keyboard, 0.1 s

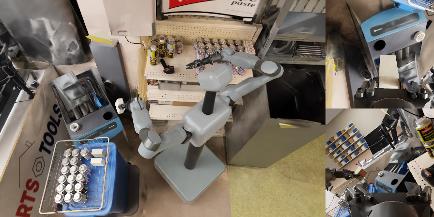R 178 1297 1137, -94 34 -11, 11 56 82, 89. L -311 1429 870, -52 74 42, -85 -39 -36, 39. Camera 1503, 0 86 51, 100 0 0

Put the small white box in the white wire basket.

L> a9 f5 s11 q2 x39
